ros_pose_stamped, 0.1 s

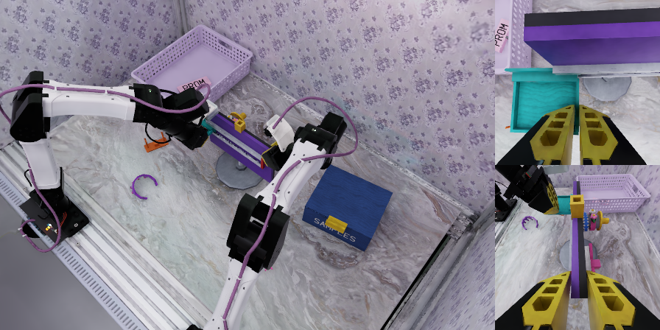R 445 -89 177, 0 78 -62, 100 0 0, 18. L 374 102 139, 50 -1 -87, -1 -100 1, 4. Camera -68 -481 1057, 42 38 -82, 67 -74 -1
right_pose: {position: {x: 0.4446, y: -0.0892, z: 0.1767}, orientation: {x: -0.637, y: -0.636, z: -0.307, w: 0.308}}
right_gripper: {position: 0.0180}
left_pose: {position: {x: 0.3744, y: 0.1021, z: 0.1388}, orientation: {x: 0.966, y: -0.002, z: 0.258, w: 0.004}}
left_gripper: {position: 0.0035}

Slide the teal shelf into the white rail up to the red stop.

right_pose: {position: {x: 0.4421, y: -0.0894, z: 0.1765}, orientation: {x: -0.638, y: -0.635, z: -0.305, w: 0.311}}
right_gripper: {position: 0.0177}
left_pose: {position: {x: 0.3761, y: 0.0918, z: 0.1378}, orientation: {x: 0.966, y: 0.005, z: 0.258, w: -0.006}}
left_gripper: {position: 0.0000}
